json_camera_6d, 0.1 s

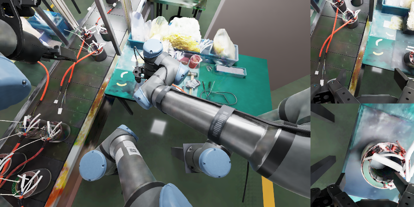R -11 -101 705, -1 34 94, -9 -94 34, 88. L -333 -160 407, -4 -15 99, 100 0 4, 87. Camera 751, 1 -35 -94
{"right": {"position": [-0.011, -0.101, 0.705], "rotation": [-0.996, 0.078, -0.040, -0.087, -0.936, 0.340], "gripper": 0.088}, "left": {"position": [-0.333, -0.160, 0.407], "rotation": [0.005, -0.989, -0.146, 0.999, -0.001, 0.042], "gripper": 0.087}}

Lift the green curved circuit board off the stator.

{"right": {"position": [-0.011, -0.099, 0.707], "rotation": [-0.996, 0.078, -0.041, -0.087, -0.936, 0.340], "gripper": 0.047}, "left": {"position": [-0.333, -0.160, 0.407], "rotation": [0.005, -0.989, -0.146, 0.999, -0.001, 0.042], "gripper": 0.087}}
